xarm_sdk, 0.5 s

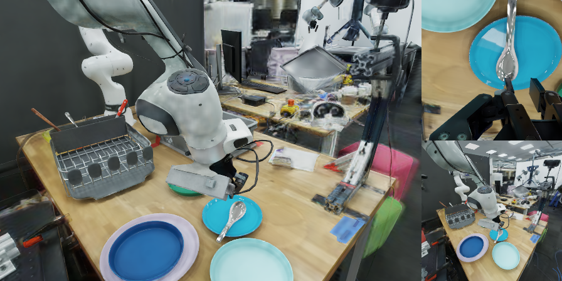R 568 -102 132, 35 16 -92, -43 90 0, 27. Camera 238 -531 540, 50 75 -43, 81 -58 -5
arm.set_servo_cartesian([568.4, -102.3, 131.6, -179.7, 22.5, -154.7])
arm.set_gripper_position(257)

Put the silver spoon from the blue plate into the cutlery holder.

arm.set_servo_cartesian([572.9, -102.8, 124.0, -180.1, 22.8, -154.0])
arm.set_gripper_position(259)
